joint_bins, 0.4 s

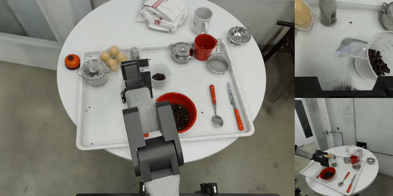R joints 12 152 102 -2 16 4, 567 79 22, 64 -14 -75, -1 -98 18, 31. Camera 154 71 803, 45 0 -89, -1 -100 0

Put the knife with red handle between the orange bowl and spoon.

133 99 117 122 128 123 109
